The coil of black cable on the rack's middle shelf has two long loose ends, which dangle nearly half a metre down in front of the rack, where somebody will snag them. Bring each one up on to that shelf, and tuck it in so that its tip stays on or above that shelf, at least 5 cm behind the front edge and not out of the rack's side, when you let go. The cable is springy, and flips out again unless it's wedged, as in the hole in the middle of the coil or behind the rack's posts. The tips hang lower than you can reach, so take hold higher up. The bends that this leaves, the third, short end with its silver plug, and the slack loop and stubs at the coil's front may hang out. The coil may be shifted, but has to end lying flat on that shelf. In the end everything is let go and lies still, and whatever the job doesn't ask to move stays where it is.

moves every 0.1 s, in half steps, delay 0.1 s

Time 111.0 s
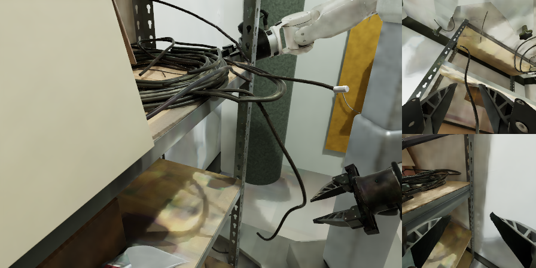C527 R504550454405529490491504600078e635492457 L558608370424559526492531405044e617495328

L464528519498500500492
L464528515496498500494
L467526511496498500492
L473524509498500500494
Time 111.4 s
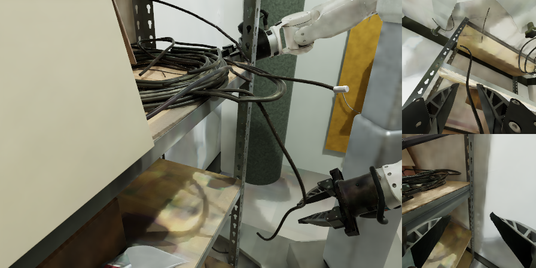C527 R504550454405529490491504600078e635492457 L551613374424559526491530405035e613499336

L479520506
L488512501
L490508501498498500495
L490510501498498500495
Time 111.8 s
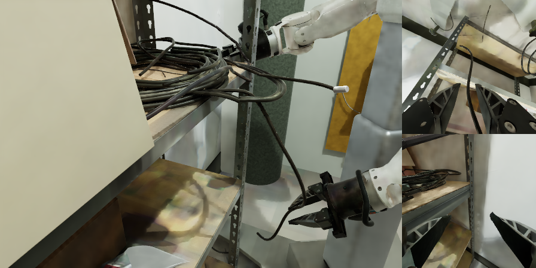C527 R504550454405529490491504600078e635492457 L548616375424559526491529405030e609501343

L487508507
L488508503
L488510501
L488510501
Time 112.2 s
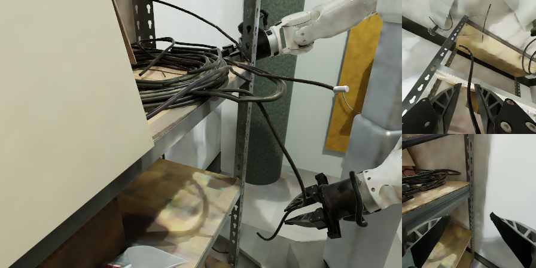C527 R504550454405529490491504600078e635492457 L546618377424559526491529405026e607502348

L492506499
L496502496498498500474
L498500496500500500474
L500500500500500500487
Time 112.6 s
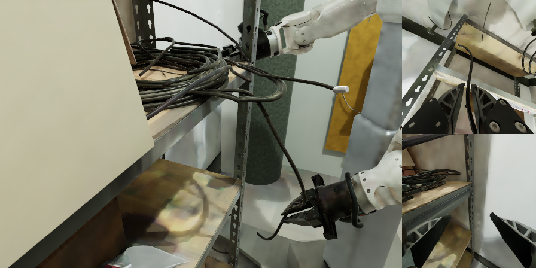C527 R504550454405529490491504600078e635492457 L544619377424560525491529405010e604502353

L500500498500500500494
L500502498500500500494
L500500500500500500494
Le507500493
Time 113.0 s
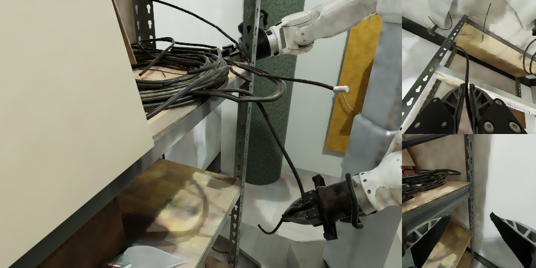C527 R504550454405529490491504600078e635492457 L544619377424559525491529405006e604502353

hold
hold
hold
hold
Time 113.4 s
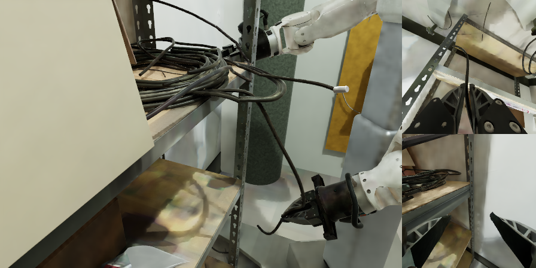C527 R504550454405529490491504600078e635492457 L544619377424559525491529405006e604502353

hold
hold
L521472508515494495494
L543444514529488491494
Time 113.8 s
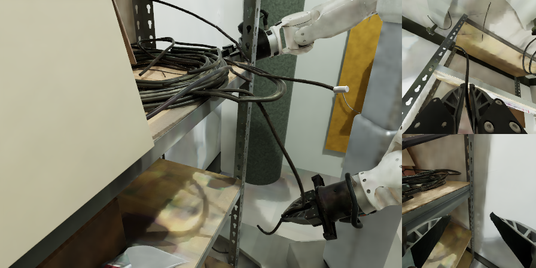C527 R504550454405529490491504600078e635492457 L545618377424560525492530405006e606502350

L554422521539488490494e583466372
L545416529541488490494e568462406
L530422525539486494494
L524428517537486494494
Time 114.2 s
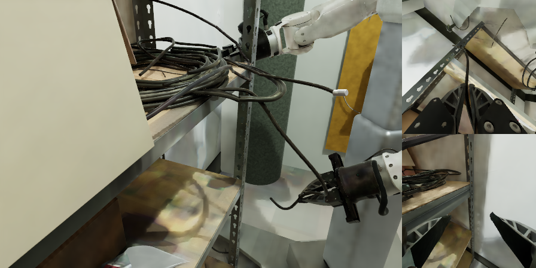C527 R504550454405529490491504600078e635492457 L554605380426558533504552415006e620496330

L521432514535486493495
L515432512535486493495
L509432515535486495495
L503434512535486495495
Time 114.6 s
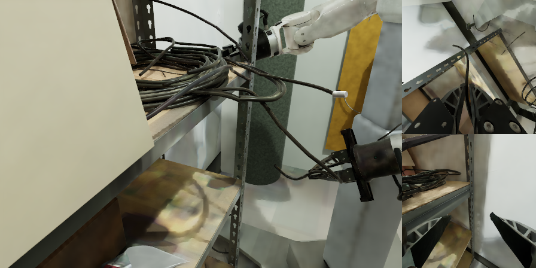C527 R504550454405529490491504600078e635492457 L558592383425553539515572432006e627490321

L501436512535486495495
L499438508535488495495
L499440508535488493495
L500442504535488493495
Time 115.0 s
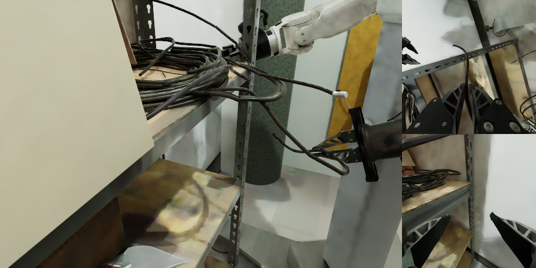C527 R504550454405529490491504600078e635492457 L559579385423546545525586455006e632485317

L500444504535488493495
L500446502533488491494
L500446502535488491494
L500448500535490491494
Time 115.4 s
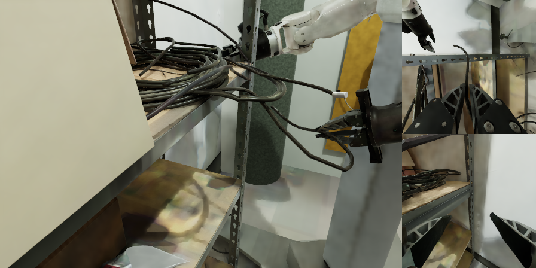C527 R504550454405529490491504600078e635492457 L560568387422539549534592481006e635481313

L500452498533490491494
L498450498533490491494
L500452500535490489494
L498452498535490489494
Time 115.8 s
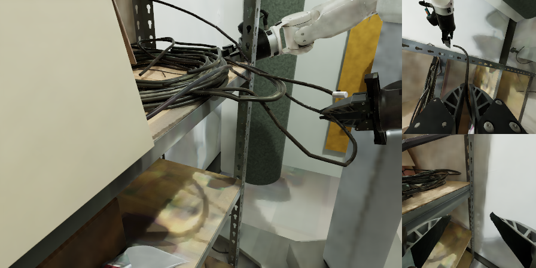C527 R504550454405529490491504600078e635492457 L560559387421532552541591508006e637477310

L498456500533490489494
L498460502533490489494
L498462502533490487494
L496466502532492485494
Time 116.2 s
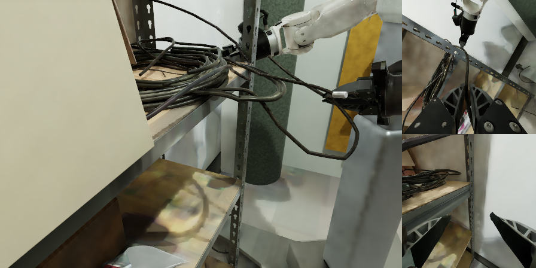C527 R504550454405529490491504600078e635492457 L560550387419526553548581533006e638474308

L496468502532492485494
L496470504532492485494
L495474506532492485494
L493474505532492483494
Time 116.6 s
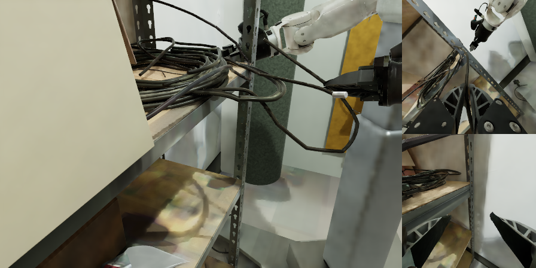C527 R504550454405529490491504600078e635492457 L559544388419523554554564554006e639472307

L496474504532492483494
L496472504532494485494
L495474506532494483494
L493474505532492483494e508494499
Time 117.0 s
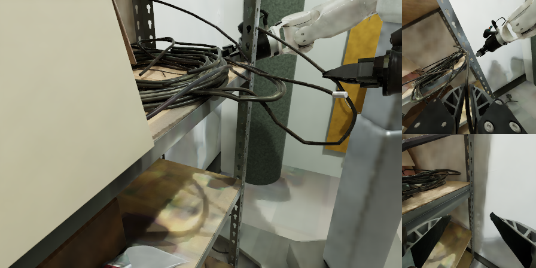C527 R504550454405529490491504600078e635492457 L559539389418520554557542571006e639470306

L495472506534492483494e510494501
L495474506534492483494
L498484504517496492494
L500494502
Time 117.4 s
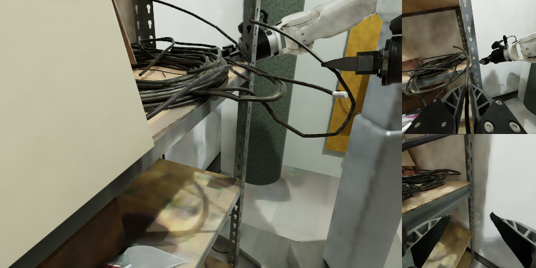C527 R504550454405529490491504600078e635492457 L558535390417518554556518581006e640469305

hold
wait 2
L473488509507494493494
L448480519516488485494
L443470525517490490494
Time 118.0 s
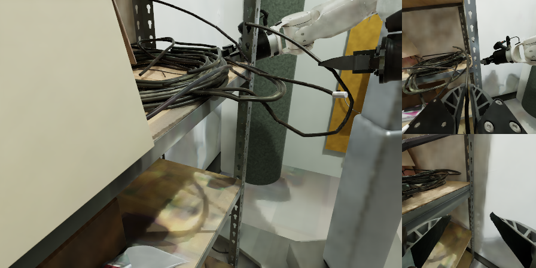C527 R504550454405529490491504600078e635492457 L555534391417520552555512583006e640470306

L441474524513494489494
L435478526512494485494
L440474522509496487494
L441474524509498487494
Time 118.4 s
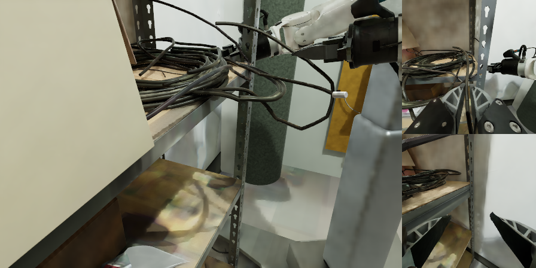C527 R504550454405529490491504600078e635492457 L543531396417525550551498586006e638475308

L433478526510498485494
L442476522509498489494
L442478520507502489494
L437486524508506485494
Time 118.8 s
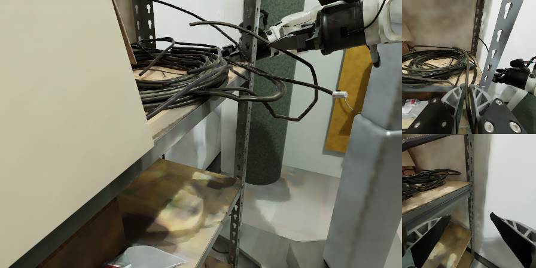C527 R504550454405529490491504600078e635492457 L532528400420532551550488586006e633480312

L448482515505502494494e480528524
L450488515503504494494e476528524
L450498519503510486494
L453492509503506492494
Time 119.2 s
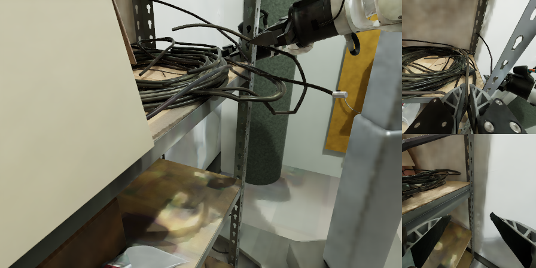C527 R504550454405529490491504600078e635492457 L523526405426538556552480583006e628486315

L463496506500504496494
L469504511501506492494
L467500509503506494494
L473498505502504498494
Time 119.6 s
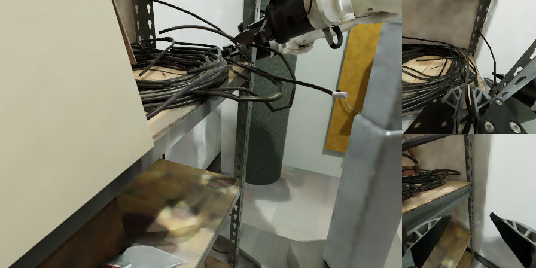C527 R504550454405529490491504600078e635492457 L516526407431541559555476580006e621489318

L480502504500504496494
L481502504500504496494
L480500502500504498494
L484502502500504498494
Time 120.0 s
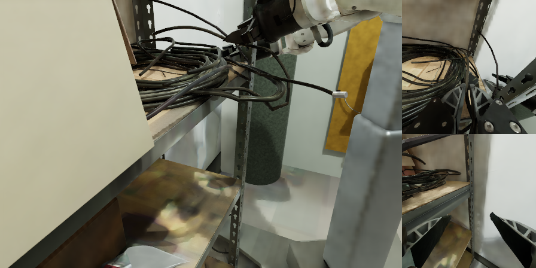C527 R504550454405529490491504600078e635492457 L512526408434542562557474578006e617491319

L482502502502504498494
L483502504502504496494
L488502501
L494498499
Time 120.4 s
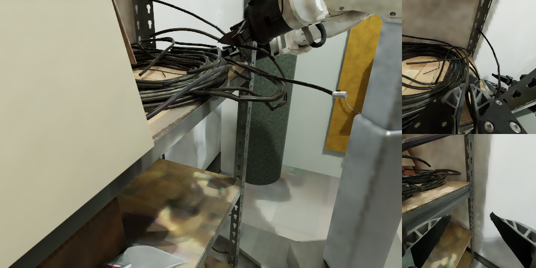C527 R504550454405529490491504600078e635492457 L510527409437543564559473576006e613491319

hold
hold
L498500500500500500519
L498500500500500500519
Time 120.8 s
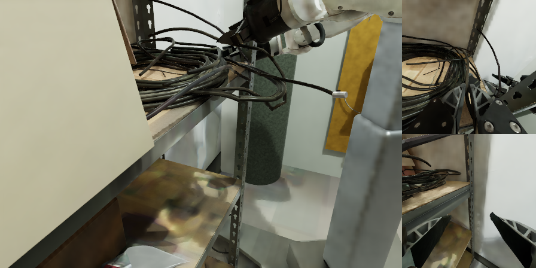C527 R504550454405529490491504600078e635492457 L509527409437543564559473576008e613492319

L498500500500500500514
hold
hold
hold
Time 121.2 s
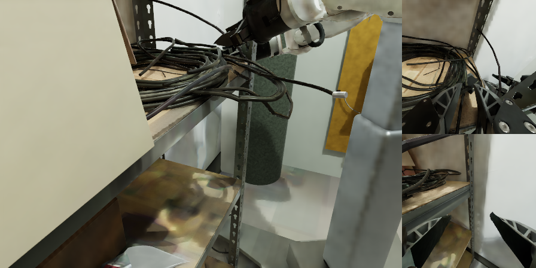C527 R504550454405529490491504600078e635492457 L509527409437543564559473576024e613492319

hold
hold
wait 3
L515478467496496500509
L530454437492492501509
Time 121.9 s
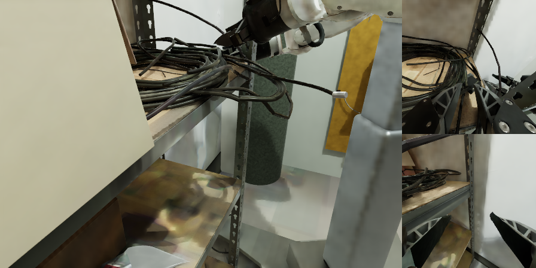C527 R504550454405529490491504600078e635492457 L510526408436544564558473577026e614491318

L535450431491492507513
L534460441491496511509
L531470447491496511505
L529470447491496511505
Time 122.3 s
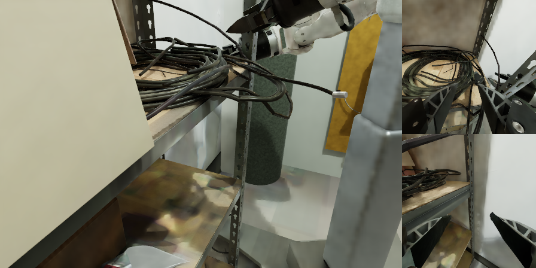C527 R504550454405529490491504600078e635492457 L516518395431544558555480581040e622482309

L531470447491496511505
L529472451491498509500
L519482472495500506500
L514486477495500508505e519468486
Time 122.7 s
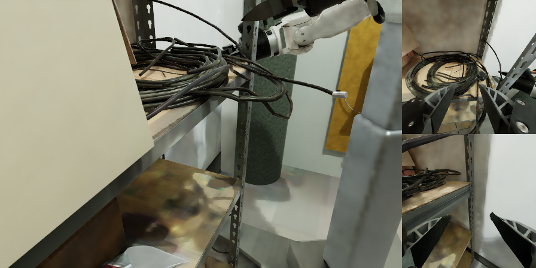C527 R504550454405529490491504600078e635492457 L521513385427543554555489583045e628470300

L517488476495498510505e521464486
L518490476495500508500
L514492479495500506500
L510492485495500506500
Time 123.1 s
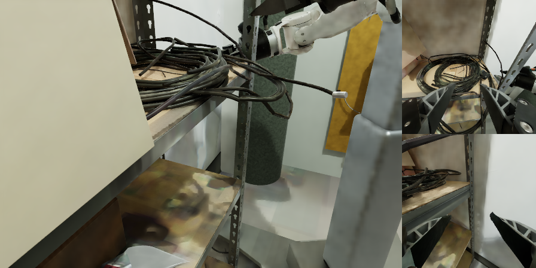C527 R504550454405529490491504600078e635492457 L524511380424540552554494584049e631463297

L509492489497500506500
L509492489
L509494489498500504500
L509492489497500506500
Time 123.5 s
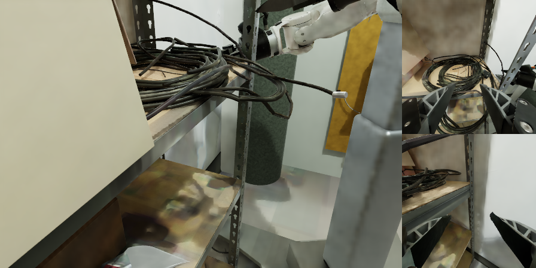C527 R504550454405529490491504600078e635492457 L525510377423539551554498584049e632458295

L509494493
L504498496
hold
hold
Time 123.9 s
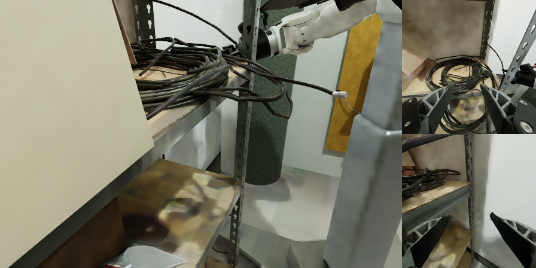C527 R504550454405529490491504600078e635492457 L526509375422538551554499584049e632456294

hold
hold
hold
hold
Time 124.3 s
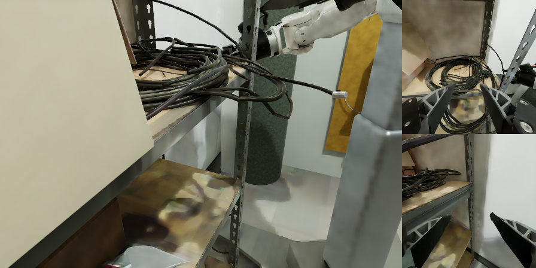C527 R504550454405529490491504600078e635492457 L526509375422538551554499584049e632456294

hold
hold
hold
hold
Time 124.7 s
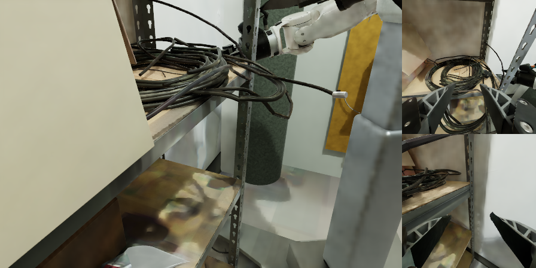C527 R504550454405529490491504600078e635492457 L526509375422537551554499584049e632455294

hold
hold
hold
hold
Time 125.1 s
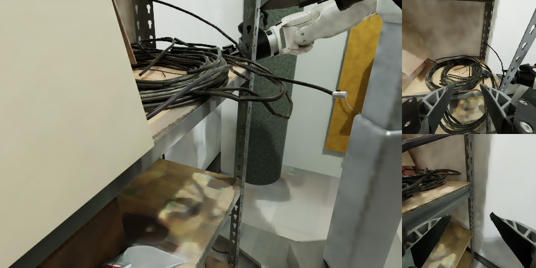C527 R504550454405529490491504600078e635492457 L526509375422537551554499584049e632455294

done
